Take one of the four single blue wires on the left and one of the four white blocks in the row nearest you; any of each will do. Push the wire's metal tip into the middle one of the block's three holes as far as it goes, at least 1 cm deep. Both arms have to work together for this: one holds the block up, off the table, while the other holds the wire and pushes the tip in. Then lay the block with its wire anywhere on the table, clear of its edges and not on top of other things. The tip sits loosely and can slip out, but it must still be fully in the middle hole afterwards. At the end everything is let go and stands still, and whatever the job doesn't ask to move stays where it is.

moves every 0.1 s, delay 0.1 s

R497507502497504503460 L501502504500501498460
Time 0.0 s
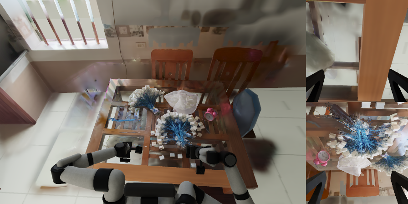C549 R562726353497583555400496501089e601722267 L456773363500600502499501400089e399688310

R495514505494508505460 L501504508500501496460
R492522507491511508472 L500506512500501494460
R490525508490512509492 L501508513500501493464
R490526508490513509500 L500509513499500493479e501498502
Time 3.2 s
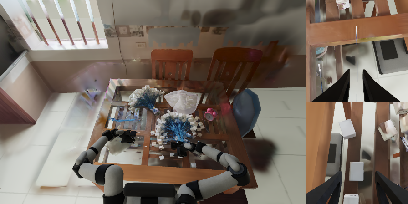C549 R537792375437578502500498600045e601698312 L464793398564576488482500402017e408718324

R498504503498502501500 L499503503500500498500
R497500506500502501500 L500502503
R497501506499502502500 L500503502499501498500
R497501503e491491513 L500502501
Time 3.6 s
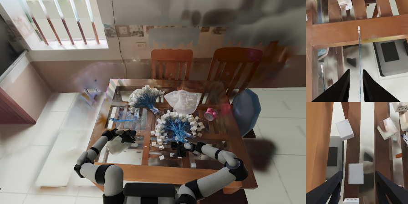C549 R537794376436577502504501600045e599696316 L464794399566574487481500402017e409719325

R498500501e492489511
hold
R498496503
R498496503
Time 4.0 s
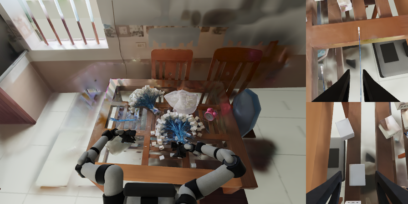C549 R537795376436577501504502600045e597695319 L464794399566574487481499402017e410720326

R499497502
R499498502
R499499501
hold
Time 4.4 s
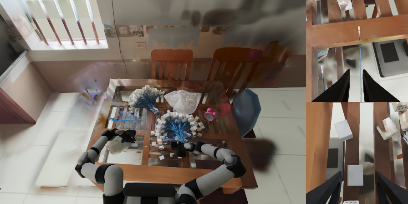C549 R536795377436577501504502600045e597695319 L464794399566574487481500402017e410720325

hold
R497502498 L508500496
R495504495500499500500 L515500492500499500500
R496503495 L512501494
R497506495500498500500e492494511 L503508496
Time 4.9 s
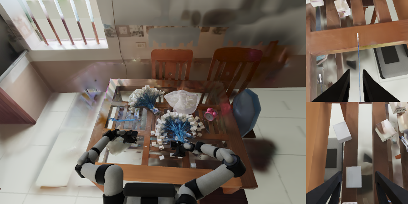C549 R536794377436577502504500600045e596694320 L469794397566573486479500402017e410721325

R498509495e490494513 L500513499
R501511494 L501515498
R502506499499499499500 L502510498
R502507500 L503506500
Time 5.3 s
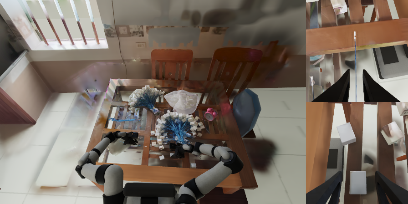C549 R534796376436577501501500600045e594693323 L469798396566574487481499402017e410722325

R501509498e492498510 L501506501
R500508496e491497511 L501508501
R503508497 L500506501
R503506499 L500505502
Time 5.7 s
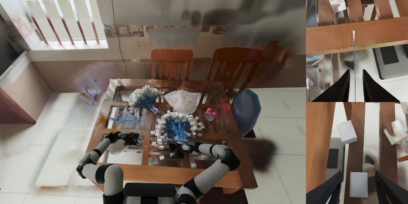C549 R534799375436577500500501600045e592693326 L469800396566574486481499402017e411723325

R502506500 L500505503
R501507498 L500506502
R501506498e494499506 L501504501
R500503499e495497506 L500502501
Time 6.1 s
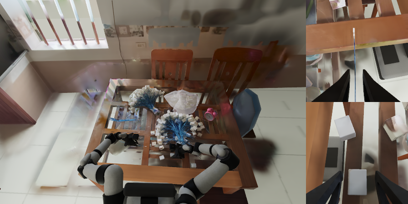C549 R534800375436577500500500600045e591693327 L469802396566574486481499402017e411724325

R503503498
R504502500 L500500502
R504502500 L500500502
R504502499 L500500502
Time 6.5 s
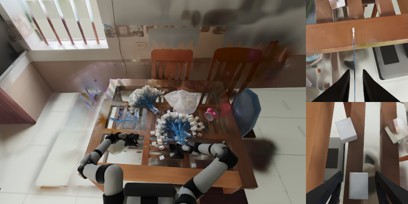C549 R534800375436577499500501600045e590693328 L469802396566574487481499402017e412725325

R503502499
hold
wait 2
L500503500
L500505500
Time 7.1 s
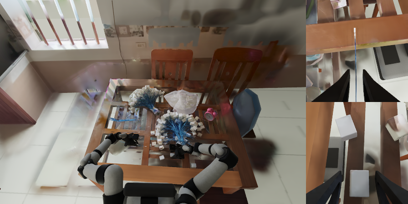C549 R534801375436577499501501600045e590693328 L469802396566574487482499402017e412725325

L500505500
L500505499
L500505498
L499505497
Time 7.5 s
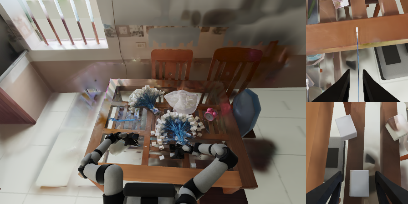C549 R534801375436577499501501600045e590693328 L469802397567574488482500402017e412725326

L499504497
L500504497
L499504497
L499504498
L499504498
L500504497
L499504497
L499503497
L500503497
L500504497
L499504497
L499503497
R500500500500500500460 L500504497500500501482
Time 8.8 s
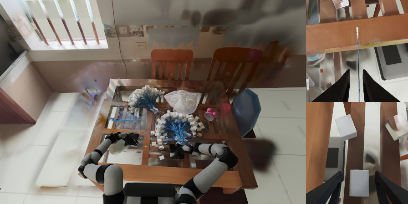C549 R534801375436577500501501600045e590693328 L469802397567573488481501402017e412725326

R500500500500500500460 L500504497500500501482
R500500500500500500469 L499503495498500501493
R500500500500500500477 L500503495
R500500500500500500477 L501503495
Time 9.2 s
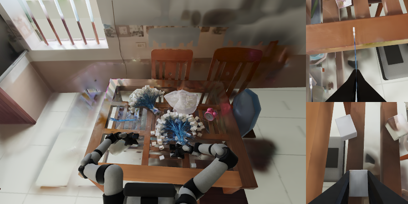C549 R534801375436577500501501600023e590693328 L469802398567574490483502402001e412725326

R500500500500500500477 L501503495
L500503495
L500503495
L501503495
L501503495
L500503495
L500503495
L501503495
L501503495
L501503495
L501503495
L501503495
L501503495
L501503495
R500490500 L501493495
R500480500 L501483495
R486475500 L499478492
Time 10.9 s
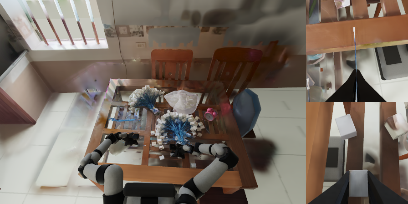C549 R535798375436577500501500600023e590691328 L470802395566574486482498402001e410723324

R475478500 L496473496502498500499
R465486496500500501490 L494476493503496500499
R462491497 L493482487503496500499
R469496496 L494488487502497500499
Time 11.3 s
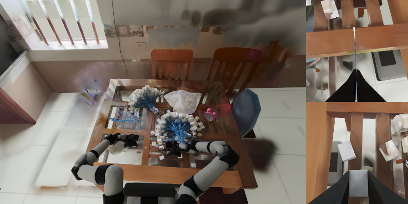C549 R525791376435576502502500600023e588686328 L469796390566574488484498401001e406718321

R470499495 L495490488502497500499
R466502494498501499490 L498490485502497500499
R467501492e492508507 L498492485501497500499
R472502492e495510506 L500494489502497500499
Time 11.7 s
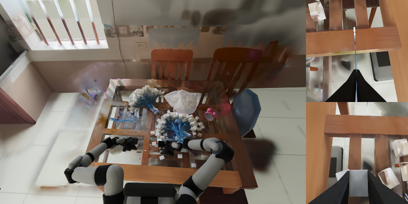C549 R511789376436577502501499600023e583686333 L468794381567574490487498401001e401712316

R476503494 L504494492502496500499
R477502496 L507494492501497499499
R481502496 L505494495
R487502498 L502495499
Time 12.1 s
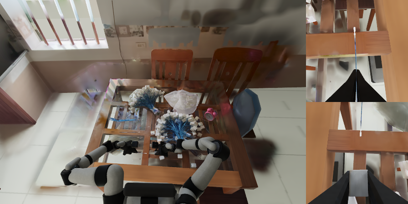C549 R502790374435576501502500600023e580688335 L470794376567574492489498401001e399710313

R491501498 L505494502
R494501499e501506500 L508492504
R495501499e502506499 L509491504
R496500498 L508491505
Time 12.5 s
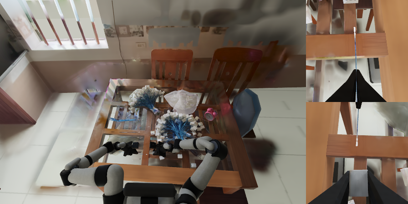C549 R499790374436577501502500600023e579689336 L472794374566574491490497401001e399709313

R498500499 L507491506503499500499
R497499500 L508490507503499500499
R496499499 L508490506
R496500498 L507490507
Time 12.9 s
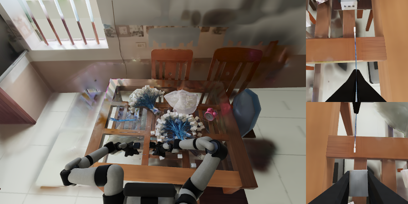C549 R499790374436577501502500600023e579690336 L473793374566575492491497400001e399709313

R497500499 L506491506
R498500499 L504492507
R498500499 L503492507
R498500498 L503492507
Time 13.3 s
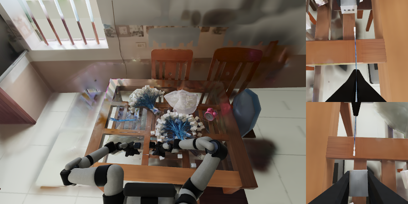C549 R499790374436576501502500600023e579690336 L474793374566575492491498400001e399709313

R498500498 L502493507
R498500499 L503493507
R498500499 L502494505
L502496504
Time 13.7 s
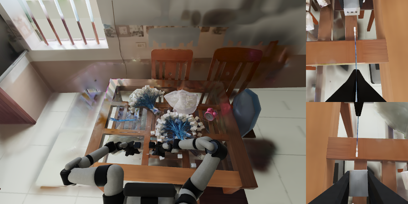C549 R498790374436577501502501600023e579690336 L475792375566575493491499400001e399709313

L501498502
L500499501
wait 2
L502498501
L504497501
L505497501
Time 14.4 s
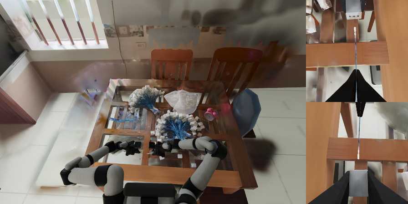C549 R498790374436577501502501600023e579690337 L475791376566574494491500400000e399709313

L506498500
L506499500
L506499500
L503500499
